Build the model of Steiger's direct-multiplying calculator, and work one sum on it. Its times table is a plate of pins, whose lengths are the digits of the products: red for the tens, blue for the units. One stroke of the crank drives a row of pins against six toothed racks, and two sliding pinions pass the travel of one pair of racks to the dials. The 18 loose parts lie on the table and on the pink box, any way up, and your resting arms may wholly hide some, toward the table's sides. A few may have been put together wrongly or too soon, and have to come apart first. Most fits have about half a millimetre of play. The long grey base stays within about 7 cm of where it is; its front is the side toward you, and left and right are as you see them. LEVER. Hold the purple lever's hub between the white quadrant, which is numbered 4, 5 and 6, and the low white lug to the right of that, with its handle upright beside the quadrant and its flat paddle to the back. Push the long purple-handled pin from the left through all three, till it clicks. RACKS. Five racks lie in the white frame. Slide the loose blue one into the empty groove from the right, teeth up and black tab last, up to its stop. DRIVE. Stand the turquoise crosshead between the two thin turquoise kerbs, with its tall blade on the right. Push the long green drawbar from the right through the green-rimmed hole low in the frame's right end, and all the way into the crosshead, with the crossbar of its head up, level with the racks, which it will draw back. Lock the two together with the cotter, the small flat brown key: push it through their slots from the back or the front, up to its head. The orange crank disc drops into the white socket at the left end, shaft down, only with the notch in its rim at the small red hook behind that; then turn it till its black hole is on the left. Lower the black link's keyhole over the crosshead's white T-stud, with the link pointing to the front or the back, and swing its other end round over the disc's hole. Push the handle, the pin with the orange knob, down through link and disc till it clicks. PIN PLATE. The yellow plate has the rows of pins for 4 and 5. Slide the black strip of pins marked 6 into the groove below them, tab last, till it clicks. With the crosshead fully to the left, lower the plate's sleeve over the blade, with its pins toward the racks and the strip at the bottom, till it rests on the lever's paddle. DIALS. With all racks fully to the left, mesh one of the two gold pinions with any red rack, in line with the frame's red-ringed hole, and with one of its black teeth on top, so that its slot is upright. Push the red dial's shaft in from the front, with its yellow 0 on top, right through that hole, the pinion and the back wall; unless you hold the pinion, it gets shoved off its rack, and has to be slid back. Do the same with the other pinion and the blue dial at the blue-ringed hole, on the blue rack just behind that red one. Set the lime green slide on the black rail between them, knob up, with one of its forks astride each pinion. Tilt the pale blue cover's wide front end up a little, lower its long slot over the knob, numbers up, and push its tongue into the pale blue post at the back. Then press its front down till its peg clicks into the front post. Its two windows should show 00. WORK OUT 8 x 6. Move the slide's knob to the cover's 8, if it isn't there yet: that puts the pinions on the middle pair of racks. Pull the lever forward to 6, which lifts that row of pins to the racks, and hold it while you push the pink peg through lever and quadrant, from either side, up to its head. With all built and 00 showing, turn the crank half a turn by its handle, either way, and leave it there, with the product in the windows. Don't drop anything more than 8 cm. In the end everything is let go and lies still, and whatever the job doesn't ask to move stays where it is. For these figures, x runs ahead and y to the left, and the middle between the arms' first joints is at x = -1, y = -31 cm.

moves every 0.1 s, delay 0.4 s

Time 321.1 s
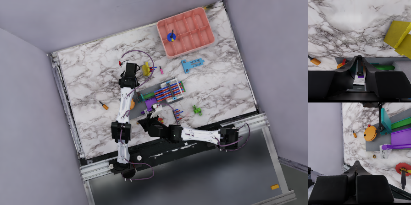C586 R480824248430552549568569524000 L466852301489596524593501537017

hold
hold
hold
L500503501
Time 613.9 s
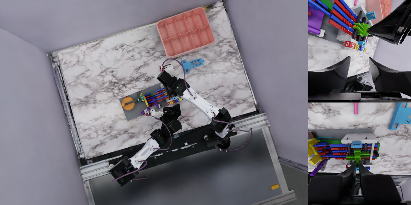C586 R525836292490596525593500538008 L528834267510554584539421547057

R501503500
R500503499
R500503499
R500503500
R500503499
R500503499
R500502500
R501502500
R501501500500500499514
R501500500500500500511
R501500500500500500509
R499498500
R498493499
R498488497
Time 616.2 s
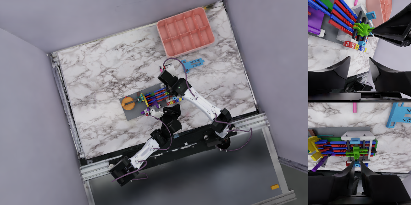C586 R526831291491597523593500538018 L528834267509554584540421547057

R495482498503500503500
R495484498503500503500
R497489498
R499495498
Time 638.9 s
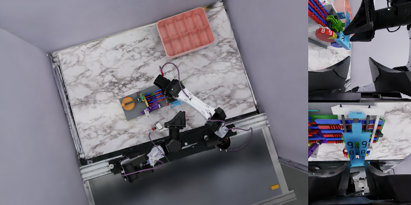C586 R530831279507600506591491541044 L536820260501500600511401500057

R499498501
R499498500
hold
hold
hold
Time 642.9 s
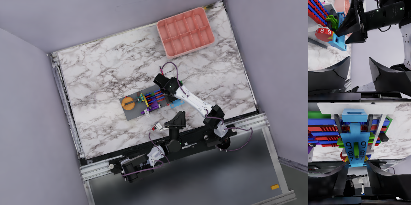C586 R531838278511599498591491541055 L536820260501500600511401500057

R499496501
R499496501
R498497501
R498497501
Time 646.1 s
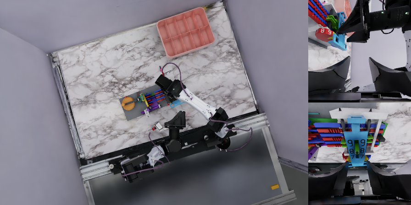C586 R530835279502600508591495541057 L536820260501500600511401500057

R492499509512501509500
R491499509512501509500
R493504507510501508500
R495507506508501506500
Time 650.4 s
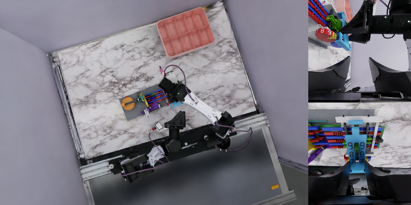C586 R529834281495599516592498539044 L536820260501500600511401500057

R500503499495500501490
R500503500495500501490
R500503501496500501490
R500503501496500501490
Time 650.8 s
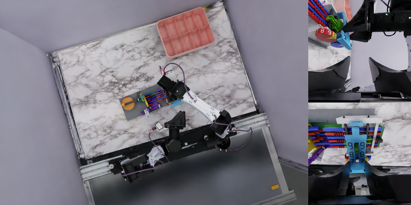C586 R528833281496599513592498538044 L536820260501500600511401500057

R500503500497499500490
hold
hold
hold
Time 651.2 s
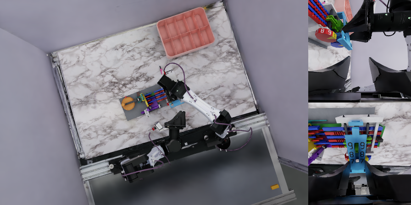C586 R529834281496599512593499537044 L536820260501500600511401500057

hold
hold
hold
R500500500
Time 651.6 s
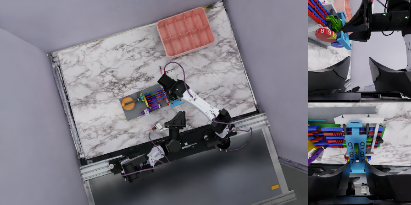C586 R529834281496599509593500538044 L536820260501500600511401500057

R501501499500499498490
R500501502
R499502505
R498503507
R499503508
R497502509500500500490
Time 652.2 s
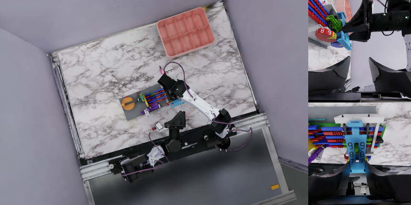C586 R529834281497600509592500538044 L536820260501500600511401500057

R496502509
R497501507
R497502504
R498501503
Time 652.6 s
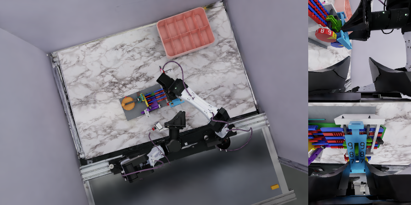C586 R528835282499600507592498539044 L536820260501500600511401500057

R498501503
R497501503
R497502503
R498501502
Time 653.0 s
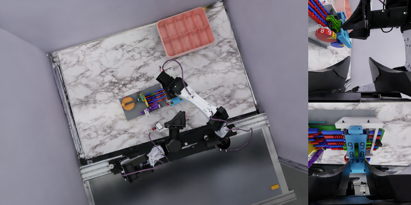C586 R528835284498600508592499539044 L536820260501500600511401500057

R498501501
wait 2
R499502502502501501490
R498503504503501501490
R498503504502501501490
R500502503
R501502502
R500502502
R500502501
R500502501
R500502501
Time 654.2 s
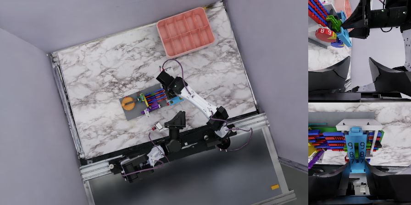C586 R527835285498600509592499539044 L536820260501500600511401500057

R500503502
R500502502
hold
hold
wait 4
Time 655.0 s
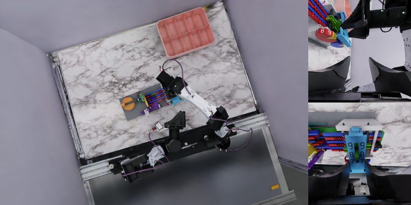C586 R527835285498600508592499539044 L536820260501500600511401500057

hold
R498500502504501501490
R497502502506501501490
R497503502507501502490
R498502503508500502490
R498501503507500502490
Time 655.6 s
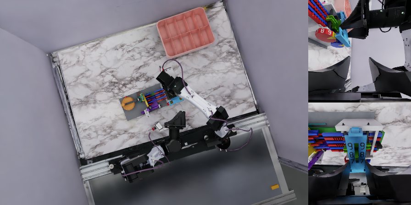C586 R528836284498600508592499539044 L536820260501500600511401500057

R498500503507500502490
R498500503507500502490
R498500503508500502490
R499501503507500502490
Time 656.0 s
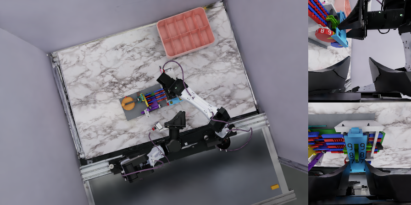C586 R527837284496599513593499538044 L536820260501500600511401500057

R499500502507500502490
R500501501505500501490
R501504500504500499490
R502506499503500498490
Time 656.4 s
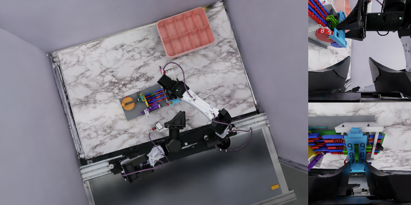C586 R527838284494598517593499538044 L536820260501500600511401500057

R503508499501500497490
R502508499501500497490
R502508498500500496490
R503508498500500496490
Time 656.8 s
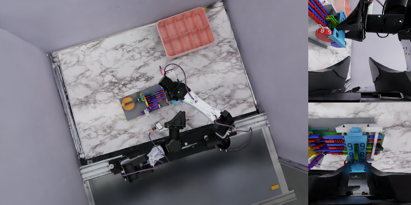C586 R527838284491597521593500538044 L536820260501500600511401500057

R503508499500500496490
R502508498500500496490
R502508498500500496490
R503508499500500497490
R502508499499500497490
R502507499
R502507498
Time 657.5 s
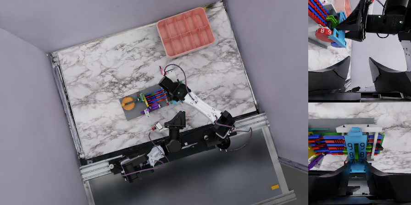C586 R527838285491597522593500538044 L536820260501500600511401500057

R502507499
R502507499
R502507499
R502504500499500499504
R502500501500500500500
R502500501500500500514
R502500501500500500511
R502499501500500500509
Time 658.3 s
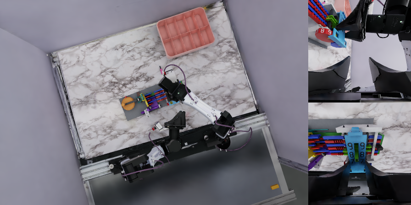C586 R527839285492597523593499538044 L536820260501500600511401500057

R501495498
R501494497
R501494497
R501494497
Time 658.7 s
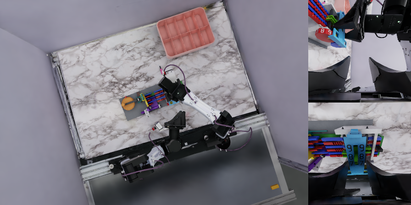C586 R527840285493597524593498537055 L536820260501500600511401500057

R501494497
R500490495
R498485494
R498476493
R499468493
R500468492
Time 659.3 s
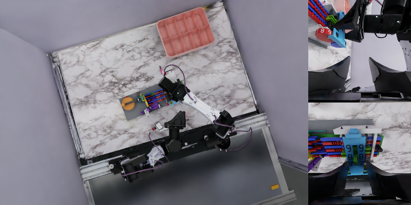C586 R528840285494597523593497537055 L536820260501500600511401500057

R500470491
R500478491
R500485491
R498489492
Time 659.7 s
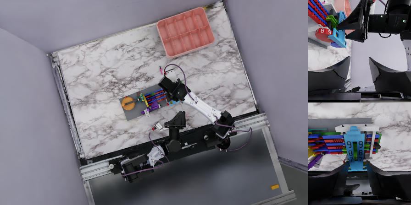C586 R528836285494597523593497537055 L536820260501500600511401500057

R497490494
R496490494
R496490495
R496491496
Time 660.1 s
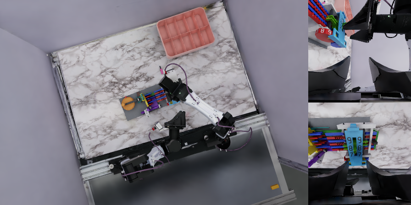C586 R529832284494597523593497537055 L536820260501500600511401500057

R497493498
R498497500
hold
R500502500
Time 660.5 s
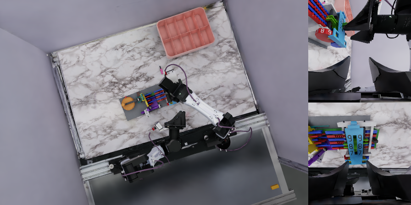C586 R529830283494597523593497538055 L536820260501500600511401500057

R500502500
R500502500
R500502500
R500502501
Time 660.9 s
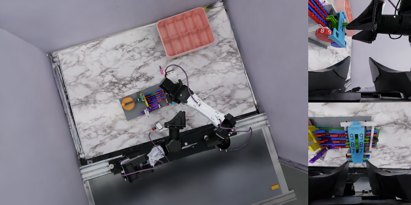C586 R528829282492597523593499537055 L536820260501500600511401500057

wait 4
R498499506 L502505495499503507500
R496497512501500499500 L503510491497505514500
R488492526504499500490 L500516486496507525493
R483491537505499500490 L496520481496509534493
R477493556509499502482 L470513496496501541489
R473496569512500503488 L446506513496492546493
R475510575514501504492 L430500524496485545500
R475523577516501504500 L422498527495482544500
R481536567514501502500 L429506521491485542500
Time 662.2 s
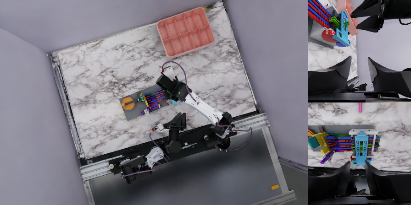C586 R521824289487595527592502538044 L536823257505503600530405502050

R482540563514501503500 L435513516488488541500
R485539556514501503500 L446517523480494536500
R489537551513501503500 L455516531474500530500
R495539542511501501500 L464510535467504518500
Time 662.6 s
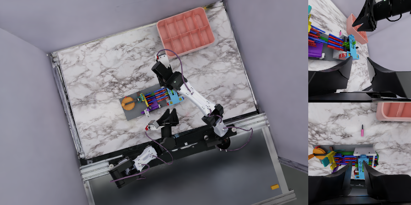C586 R513827307482591536593504537035 L519819264491505599560420510044

R498541536509501499500 L470505534462507508500
R503540525506501498500 L464503518455506497500
R505537518505501498500 L455504504450504489500
R507531510503501497500 L462517486447502483500
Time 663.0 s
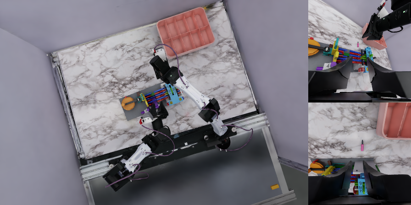C586 R508837320478587544593504537035 L502821273477516596578445528044

R507526506502501497500 L473530471445501480500
R506516507503501497500 L493544456444500477500
R506513508503501498500 L505546448445499476500
R506510509503501498500 L510537445448495475500
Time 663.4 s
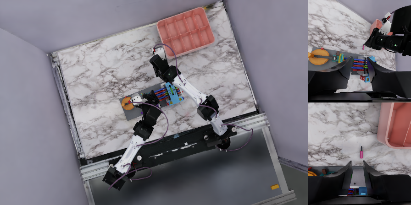C586 R508848324479586546593503537035 L485811287479550584575453547044

R507509509503501498500 L509525446451492475500
R507508509503501498500 L508512452456489477500
R507509508503501497500 L508503455460487478500
R506507507502501497500 L509497460465487481500
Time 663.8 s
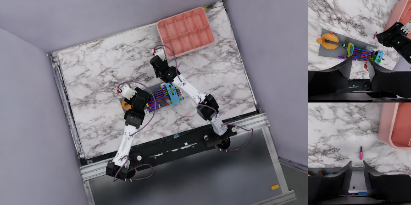C586 R508850324479586546593503537035 L483820281491583555567464565044

R504504506 L509493464468487483500
R503503504 L508492472473487485500
R501504502 L507493478477488487500
R500504500 L506500483482490490500
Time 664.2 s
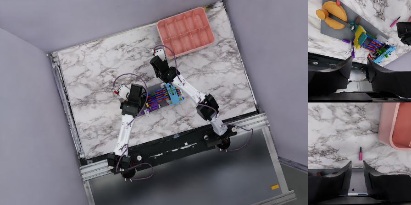C586 R508851324480586547593502537035 L484824271507598520555480581044

R499503499 L505506488486492492500
R500502499 L506509489490494495500
R499499499 L505512489491496497500
R499497499 L503511489492497499500
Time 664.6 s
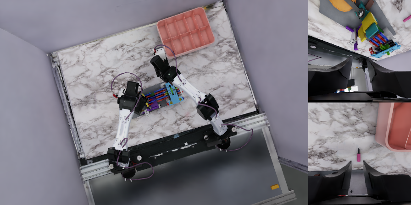C586 R509851326481585549593500536035 L486823266520598499543492590044

R499497499 L502509490493498499500
R500497500 L501506492494498499500
R500497500 L501506493494498499500
R500497500 L501506493495498499500
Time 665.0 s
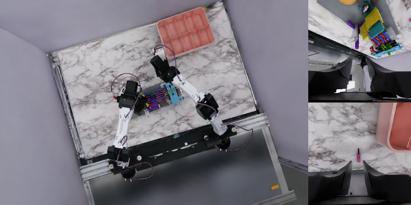C586 R509853326482586548593499536035 L487824265522597495541496591044

R499497499 L501506493495498499500
R500497499 L501506494495498499500
R499497500 L501503496497498499500
R500498500 L501502498
R500498500 L500501498
R499497500
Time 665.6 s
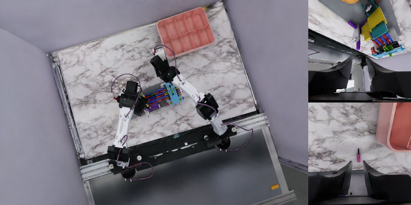C586 R509853326482586548593499536035 L487825264523597493540498592044

R499498500
R499498500
hold
hold
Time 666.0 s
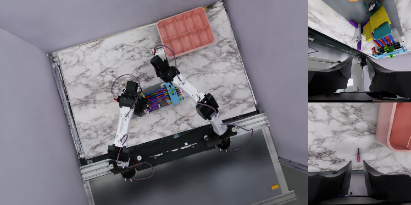C586 R509853326482586548593499536035 L488826263524597491539499592044

hold
R499501501501500502500
R498504501502501503500
R498510499502501503494
R499517494502500502494
R502519493502501502495
R502516493502501503500
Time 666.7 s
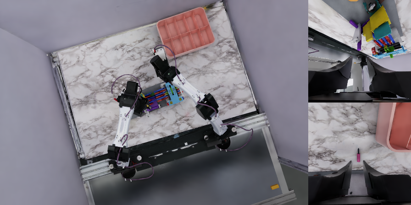C586 R509852326482586548593500536035 L488826263524597491539499592044

R501509495503501503500
R499503497503501504500
R497498498503501504500
R498499496502501503500
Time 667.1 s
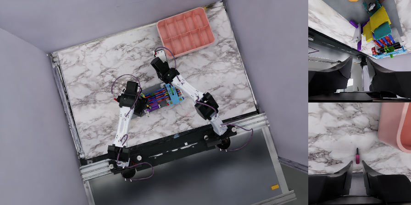C586 R511860324483587547593498536029 L488826263524597491539499592044

R499499496502501502500
R499499495
R499499495
R499499495
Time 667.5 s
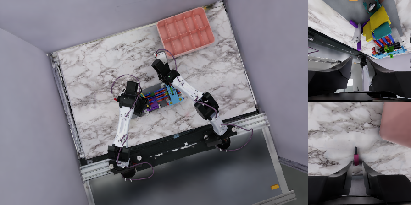C586 R512864323483586547593499536029 L488826263524597491539499592044

R499499495
R500499495
R500499495
R499499496
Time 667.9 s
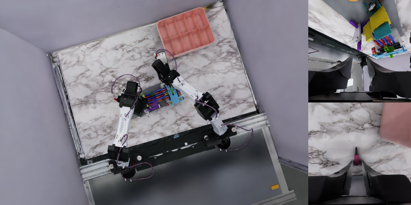C586 R512864323483586548593499536029 L488826263524597491539499592044

R499499497
hold
hold
hold
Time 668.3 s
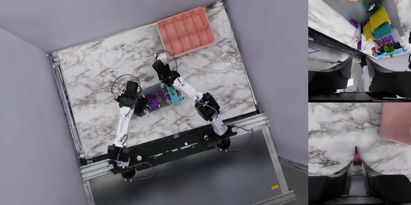C586 R512864322482586549594500535029 L488826263524597491539499592044

hold
R500499501500500500472
R500499501500500500472
R500499501500500500482
R500499501500500500489
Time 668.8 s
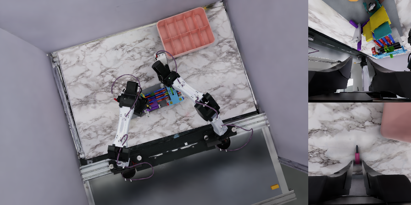C586 R512864322482585549594500535029 L488826263524597491539499592044

R500499501500500500489
R500499501500500500489
R501493503
R501486506
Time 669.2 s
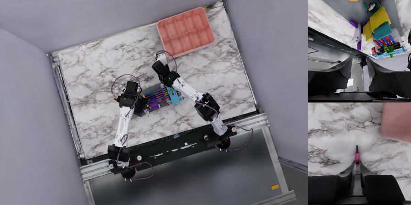C586 R512864322482585549594500535012 L488826263524597491539499592044

R499475510
R497465514
R497465515
R501474511
R505491504498500498490
R507500502497500497490
R506503502498500498490
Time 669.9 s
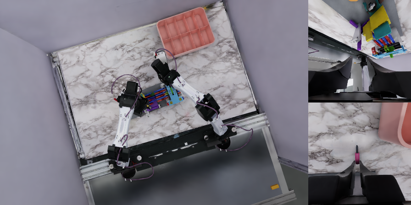C586 R509854324480584550594501535012 L488826263524597491539499592044

R504502504
R503501505
R503501506
R502501505
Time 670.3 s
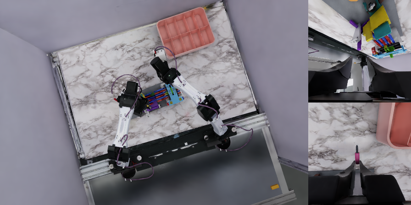C586 R509852324481585549594500535012 L488826263524597491539499592044

R500502504
R499505501
R499506499
R500508499
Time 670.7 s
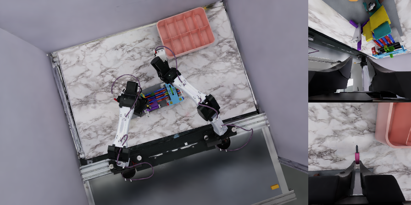C586 R510851325482585549594500534012 L488826263524597491539499592044

R500507499
R500506499
R499504498
hold
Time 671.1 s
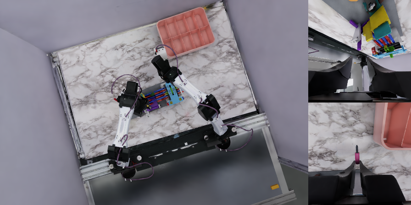C586 R510850326481584550594500534013 L488826263524597491539499592044

hold
hold
R496490505506497500490
R491481510513493500490
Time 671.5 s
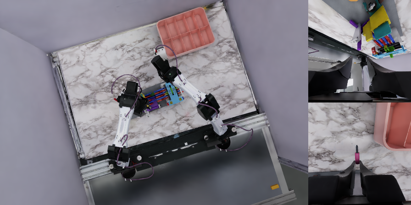C586 R511852326482585549594499535013 L488826263524597491539499592044

R488462513524489500490
R485444514534487500490
R487417505545485499490
R486390502553485501490
R495377494557488502490
